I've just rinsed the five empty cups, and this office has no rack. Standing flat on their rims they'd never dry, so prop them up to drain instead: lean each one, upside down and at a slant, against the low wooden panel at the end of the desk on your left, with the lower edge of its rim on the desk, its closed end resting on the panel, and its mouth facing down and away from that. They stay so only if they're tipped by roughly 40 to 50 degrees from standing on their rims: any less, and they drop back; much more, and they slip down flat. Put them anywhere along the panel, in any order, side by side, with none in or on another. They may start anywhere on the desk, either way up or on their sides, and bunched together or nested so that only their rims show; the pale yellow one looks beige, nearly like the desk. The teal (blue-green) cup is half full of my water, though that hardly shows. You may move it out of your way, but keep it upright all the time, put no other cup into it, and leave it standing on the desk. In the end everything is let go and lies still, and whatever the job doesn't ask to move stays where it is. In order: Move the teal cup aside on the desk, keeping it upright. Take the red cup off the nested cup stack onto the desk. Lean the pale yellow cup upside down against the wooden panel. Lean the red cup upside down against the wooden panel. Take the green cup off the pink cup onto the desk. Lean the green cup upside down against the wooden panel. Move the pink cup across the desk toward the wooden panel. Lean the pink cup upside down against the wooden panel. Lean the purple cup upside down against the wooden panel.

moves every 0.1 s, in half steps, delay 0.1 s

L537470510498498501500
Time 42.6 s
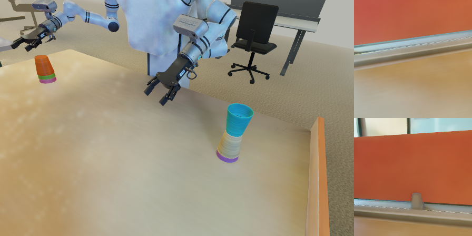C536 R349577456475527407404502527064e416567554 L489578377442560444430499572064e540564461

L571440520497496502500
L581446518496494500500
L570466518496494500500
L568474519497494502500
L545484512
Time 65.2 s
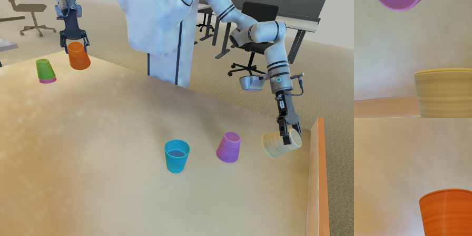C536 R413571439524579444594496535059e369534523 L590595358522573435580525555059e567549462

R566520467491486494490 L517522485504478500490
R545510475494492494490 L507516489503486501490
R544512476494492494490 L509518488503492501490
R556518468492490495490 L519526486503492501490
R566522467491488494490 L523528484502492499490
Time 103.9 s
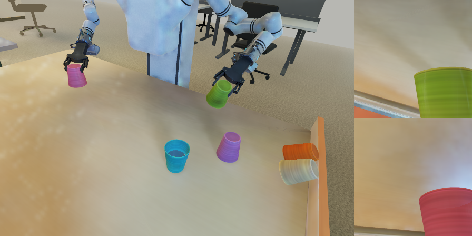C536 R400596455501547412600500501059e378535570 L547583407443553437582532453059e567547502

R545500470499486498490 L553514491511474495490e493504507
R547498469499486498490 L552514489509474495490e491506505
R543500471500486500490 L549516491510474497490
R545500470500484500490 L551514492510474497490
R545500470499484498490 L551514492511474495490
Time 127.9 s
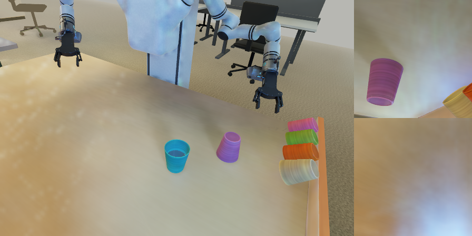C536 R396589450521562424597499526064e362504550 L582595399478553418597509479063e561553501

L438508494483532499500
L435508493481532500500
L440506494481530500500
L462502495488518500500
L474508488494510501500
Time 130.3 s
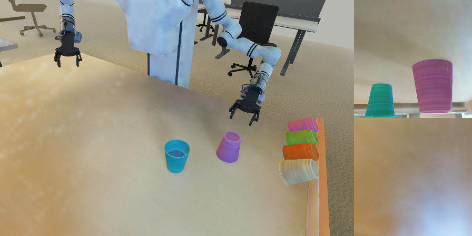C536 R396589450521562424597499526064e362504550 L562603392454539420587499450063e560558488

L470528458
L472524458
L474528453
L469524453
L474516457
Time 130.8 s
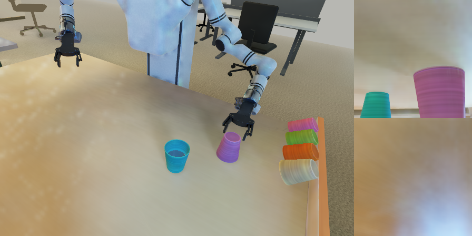C536 R396589450521562424597499526064e362504550 L556611381454539420587500450063e558560480

L485510472
L491504482
L498502492500500500487
L499500498500500500487
L502500499500500500492
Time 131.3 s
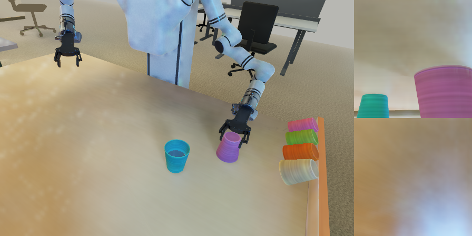C536 R396589450521562424597499526064e362504550 L552613376454539420586500450059e557561476

L502500499502500499492
L501500502502500499492
L510486517
L519472531
L530456550
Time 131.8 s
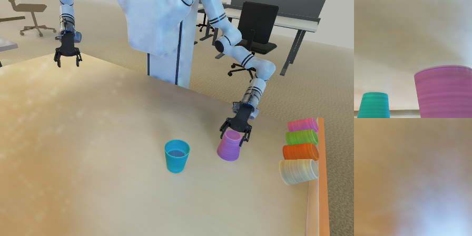C536 R396589450521562424597499526064e362504550 L554610378454539421586500450059e557560479

L536446563
L534432556
L526418543
L514448522
L507486507
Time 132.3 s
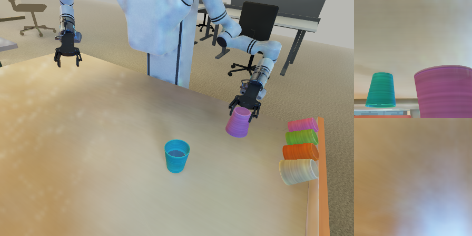C536 R396589450521562424597499526064e362504550 L560596389454540421586500450059e560557490

hold
hold
L535476519507488503490
L572452538513476506490
L584456542514472503490
L570470534513476502490
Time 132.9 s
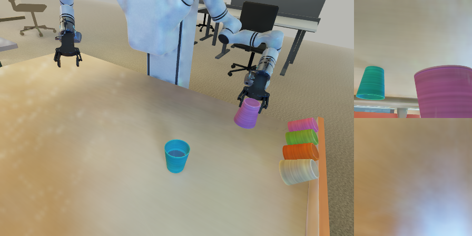C536 R396589450521562424597499526064e362504550 L571588395463544418592507462059e562554497

L555480529513480502490
L560486529515476502490
L566494532516470504490
L546498521510480501490
L541502522510480501490
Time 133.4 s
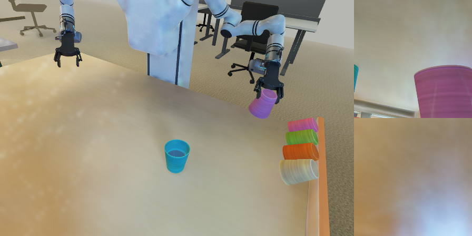C536 R396589450521562424597499526064e362504550 L586586402479553418598514483059e564550504

L552506527516472504490
L565512533519468505490
L565512533519468505490
L562514532518468503490
L562514532518470503490
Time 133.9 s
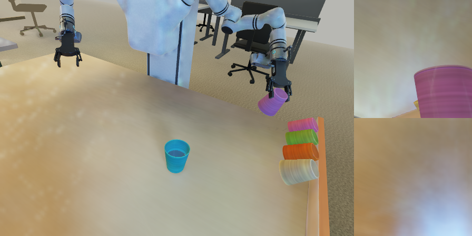C536 R396589450521562424597499526064e362504550 L599588409496564423597520511059e565546507

L562516532519470505490
L564516531518468503490
L565518533518468503490e516488488
L562516532519470505490
L560516529519470505490
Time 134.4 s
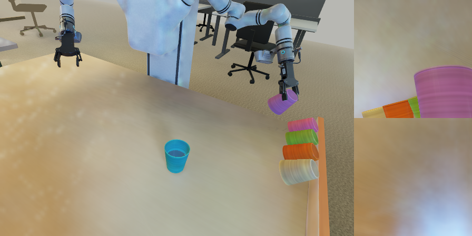C536 R396589450521562424597499526064e362504550 L616594419514577438586521546059e569542506

L562518528519470505490
L560520529519470505490
L559518527519470505490
L558520526519470505490
L560520525519470505490
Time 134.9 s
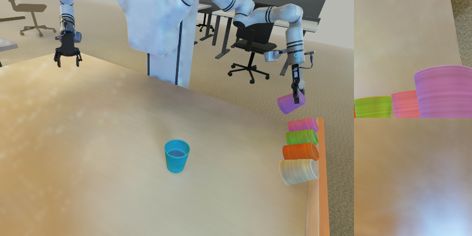C536 R396589450521562424597499526064e362504550 L631599427524587457570516570059e575538500

L552528501511480503490
L541532479505490501490
L527530474503494501490
L521520473
L516518476
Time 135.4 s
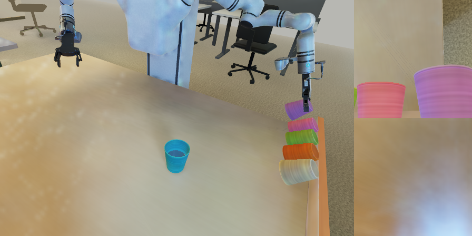C536 R396589450521562424597499526064e362504550 L642608427527591468558511580059e580535488

L513514478
L510510482
L509508485
L508506486
L506504487
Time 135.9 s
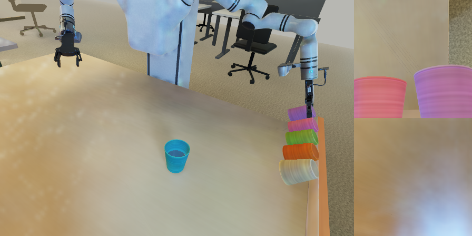C536 R396589450521562424597499526064e362504550 L644612423527591468558511581059e581535482

L506504487
L505506490
L506506487
L504502491
L501498495
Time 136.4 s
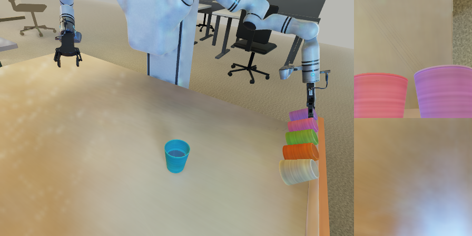C536 R396589450521562424597499526064e362504550 L646613421527591468558511580059e581535479

hold
hold
L499498498500500500514
L499498498500500500505
hold
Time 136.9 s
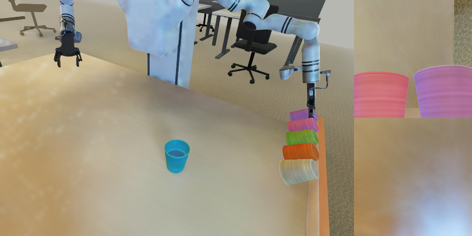C536 R396589450521562424597499526064e362504550 L646613421527591468559511580062e581535478

hold
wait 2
L503492498
L506484499
L505468501
L502456503
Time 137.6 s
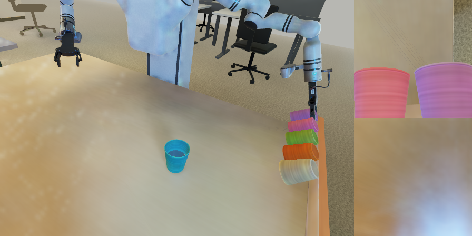C536 R396589450521562424597499526064e362504550 L646610421527591468559511580063e582533479

L503436510
L499424514
L494412520
L487404522
L493442516
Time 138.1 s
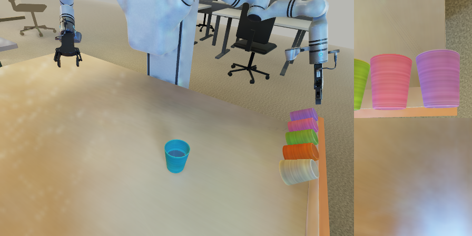C536 R396589450521562424597499526064e362504550 L644590424527591468559511580063e584527484

L501482506
L499502503
hold
hold
hold
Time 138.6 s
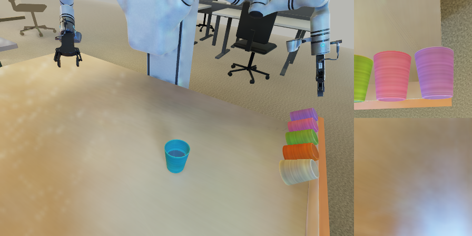C536 R396589450521562424597499526064e362504550 L644587425527591468559511580063e585525486

hold
hold
hold
hold
hold
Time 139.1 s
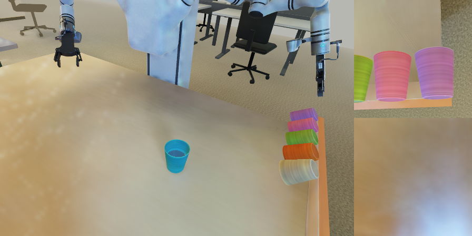C536 R396589450521562424597499526064e362504550 L644588425527591468559511580063e585525486

hold
hold
hold
hold
hold
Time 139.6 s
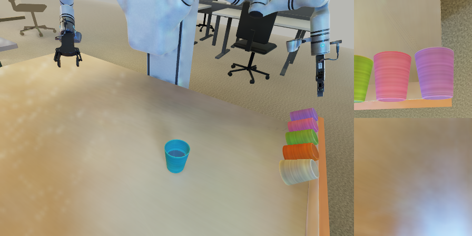C536 R396589450521562424597499526064e362504550 L644588425527591468559511580063e585525486

done
